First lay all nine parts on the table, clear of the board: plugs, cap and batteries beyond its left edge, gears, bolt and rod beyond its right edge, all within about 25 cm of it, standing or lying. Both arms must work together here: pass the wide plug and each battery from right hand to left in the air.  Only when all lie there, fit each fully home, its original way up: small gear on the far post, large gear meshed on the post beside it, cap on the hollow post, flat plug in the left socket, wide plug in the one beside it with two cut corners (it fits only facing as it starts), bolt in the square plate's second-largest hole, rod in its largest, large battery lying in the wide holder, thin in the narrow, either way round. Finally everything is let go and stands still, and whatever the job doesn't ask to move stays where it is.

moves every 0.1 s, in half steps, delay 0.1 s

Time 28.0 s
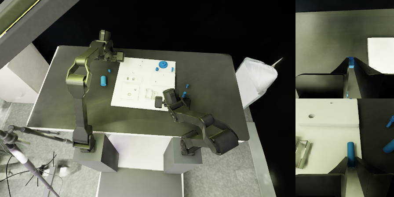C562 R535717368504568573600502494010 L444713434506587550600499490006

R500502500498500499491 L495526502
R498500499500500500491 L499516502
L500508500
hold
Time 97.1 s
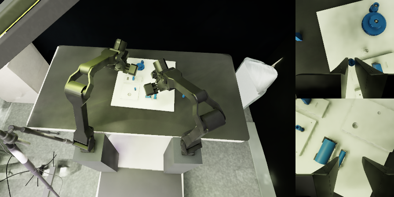C562 R521703375487592536596501530038 L469709410515590540594500465008

R633500474500542500500 L540510490501508498492
R623504478501536498500 L517504497
R610508481501530498500 L504500500
R576510484498518499500
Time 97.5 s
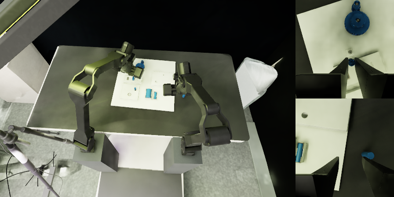C562 R546704371499592538600501502038 L476711408518590539591500459008

R547508489500510500500
R518504495
R506502496
hold
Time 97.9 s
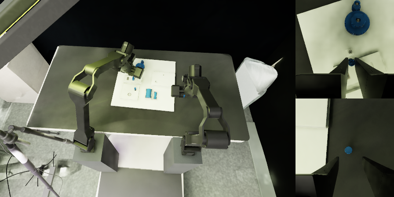C562 R555705369501592538600500496038 L475711408518590539591500459008

hold
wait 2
R499508506 L504504506508500497492
R500516515 L507504514516500494492
R500526520499500502494 L508510517519500491492
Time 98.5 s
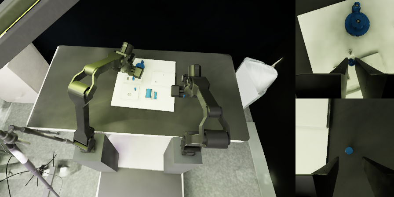C562 R555706370501592538600500496038 L476711409519589542591499459008

R500534520499500502494 L508510517522500490492
R500532515 L505514509514500493492
R499526511 L501514503
R500516504 L501510503497500501492
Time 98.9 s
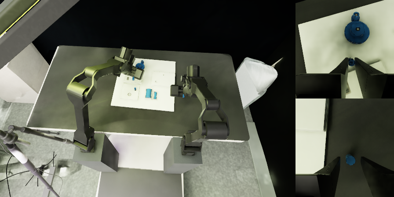C562 R555712373501592538600501496033 L477713411524582552591499459008

R500510500 L502510505
R500504500500500500469 L502506505494500504492
R500502500500500500469 L502504505491500505492
R500500500500500500483 L503504504486500507492
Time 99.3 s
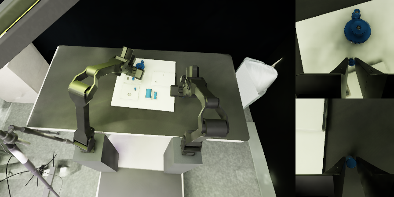C562 R555713373501592538600501496014 L478715412523584549591499459008

R500500500500500500490 L499506502483500508492
R500502500498500499490 L499504502486500507492
R500500500500500500490 L499504502489500504492
hold
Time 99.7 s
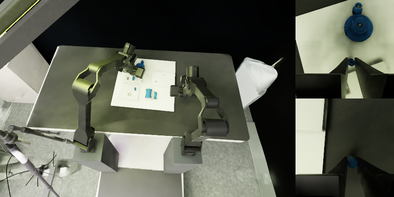C562 R555713374500592538600501496011 L478716412519589541591499459008

hold
hold
hold
R500492500 L500500500500500500517
R500484500 L500500500500500500517
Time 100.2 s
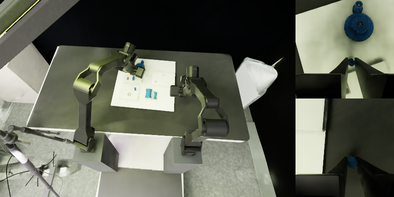C562 R555713373500592538600501496011 L478716412518590539591499459009

R487460500501496498490 L500500500500500500515
R478442501 L500498500
R443440500500486500490 L499488497
R414450495500476500490 L499480497
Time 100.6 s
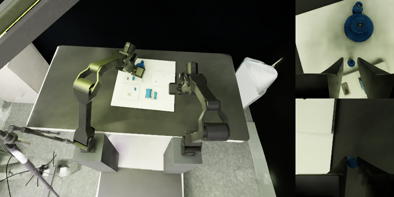C562 R551705373500593538600501499011 L478716412518590539591499459024

R384470494500464500490 L483466503500496500505
R373488494502460501490 L469456510500494500505
R366498493502456501490 L436464528497486501507
R366498493500456500490 L412474543497478501500
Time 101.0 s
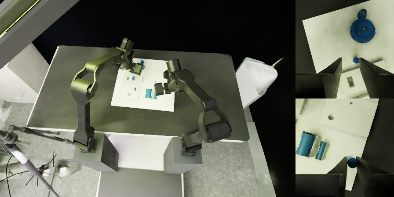C562 R528700372490593536597501523011 L473709414517590540593499463029

R366496495500456500490 L396488553496472503500
R366496495502456501490 L391496555495470502500
R366498493502458501490 L401502551496474500500
R369502492500458500490 L411508545497476501500
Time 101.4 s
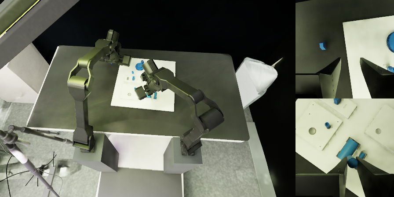C562 R502700371480593532586501551011 L453707424508592539598500480033

R391516493500466500490 L440510529497486501500
R411526496502474501490 L465508519498492499500
R446530497500486500490 L488504508
R467524500500494500490 L496500503
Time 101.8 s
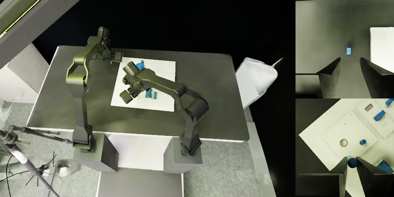C562 R482704370474593527573501569011 L442710429504592538600500490033

R488514501
R496502500
hold
hold
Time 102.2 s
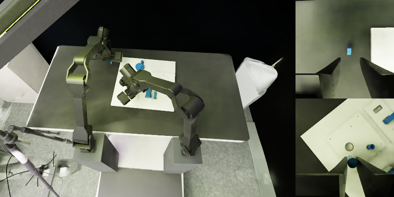C562 R479707370473593526571501570011 L442710429504592538600499490033

hold
R495500506505500504490 L501508507500502500500
R491502509509500509490 L500516515
R483504517513500515490 L501524521502504501494
R477506520518500517490 L502530523502504501494
R482508516514500513490 L502530519
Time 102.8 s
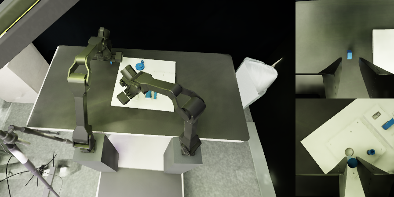C562 R477708372467589532571501570011 L442713432505592538599500489026

R489508508507500508490 L503526512
R499510502 L501514507
R501510498 L501506503
R504506497499500497490 L499500502500500500473
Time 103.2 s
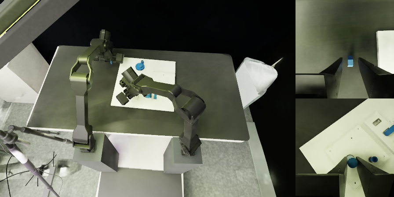C562 R475709373462585537571501570011 L442718434505592538599500488027

R505504498 L502500501500500500473
R503502499495500496490 L502500501500500500488
R501504498491500491490 L500500500500500500495
R497506501488500488490 L500500500499500502495
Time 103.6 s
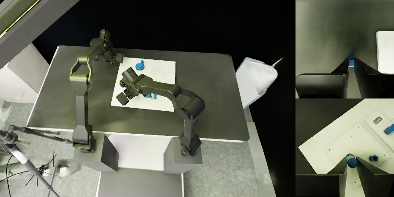C562 R475710373464586535571501570011 L442718434505592538599500488006

R499506502487500485490 L500500500500500500495
R496508503488500488490
R497508505493500492490
R498508504
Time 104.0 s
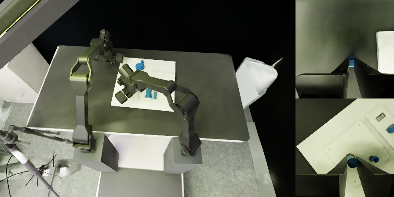C562 R475711374471592528572501570011 L442718434505592539599500488006

R497504501
hold
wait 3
R500500500500500500517
R500498500500500500517
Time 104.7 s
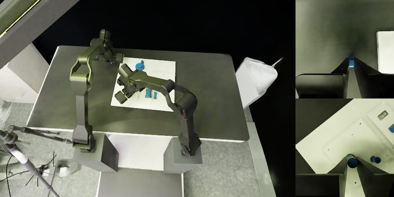C562 R475712374472592527571501570012 L442718434505592538599500488006

R500498500500500500516
R500498500
R501484498
R504474497
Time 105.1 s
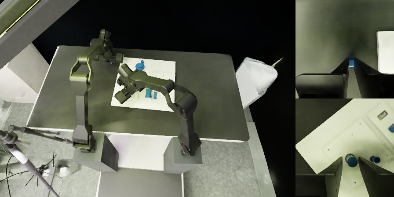C562 R475711374473592527572501570027 L442718434505592538599500488006

R524460487501504503531 L501492498
R543450478503506504531 L501484498
R577458463506512505520 L504462491
R602470452508518506500 L511442481
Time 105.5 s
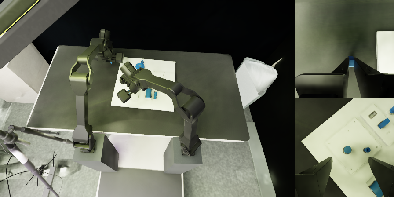C562 R481703370472591529573501568060 L442716434505592538599500488006

R617480447509522509500 L533442453
R618480445511524510500 L550452431500498500495
R620482446514526509500 L564480406
R618478445514526509500 L570496396498496499495
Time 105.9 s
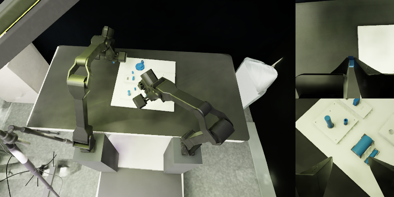C562 R503698360472587540583501556060 L450705423505592538599500488006

R610480448512522508500 L572508392
R602482452510518507500 L570510396
R571486467507512503500 L558520414500498500495
R543492478504506502500 L548532430
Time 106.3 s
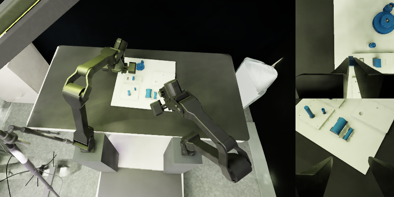C562 R524694350474582551590501543060 L464706403504592538599500489006

R518496491 L529532456501498498495
R506500496 L517528477
L506516492
L502504496
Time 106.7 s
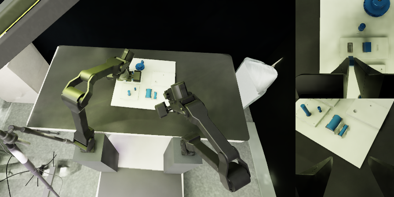C562 R528693348475581552591501542060 L470711395504592538600499490006

hold
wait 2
L498500508506498505495
L500502515511498510495
L500504529520498514495
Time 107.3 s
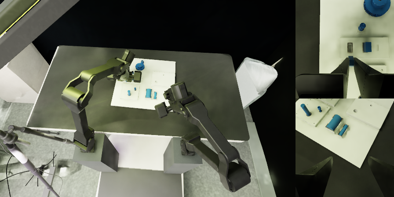C562 R528693348475581552591501542060 L470711395502591541600502491006

L501506536525498518495
L498510528519498516495
L500510515511498510495
L501512507
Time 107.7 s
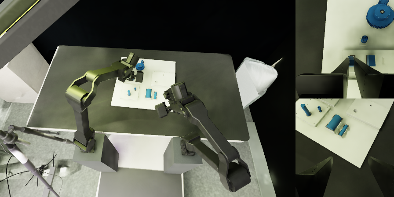C562 R528693348475581552591501542060 L470713401493585553599513493006

L504512502
L505508498
L506504496
L503506495498500499495
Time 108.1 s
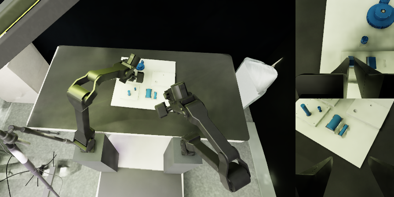C562 R528693348475581552591501542060 L470714402492584554599514494006

L501506494
L499506493494502495495
L498506495488502492495
L497508496482502487495
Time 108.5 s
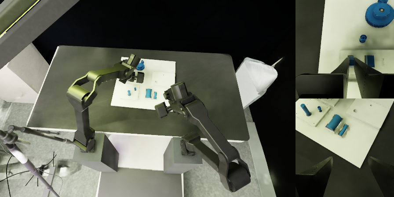C562 R528693348475581552591501542060 L471714401494585552599511493006

L497508501478500485495
L496510505481500489495
L496510505485500491495
L498508504494500495495
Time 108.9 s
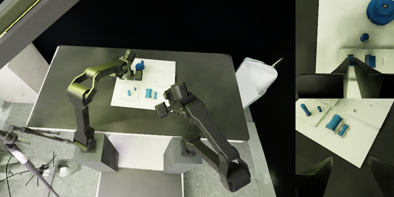C562 R528693348475581552591501542060 L470716401502591541600501492006

L499506502
L500504500
hold
hold
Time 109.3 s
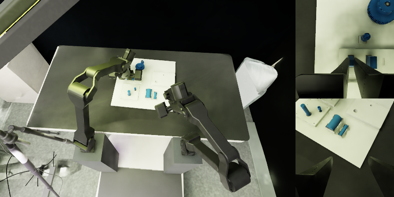C562 R528693348475581552591501542060 L470717401504592539600499492006

hold
L498502499497502501516
L498500499499500502516
L500498500500500500515
hold
L500486500
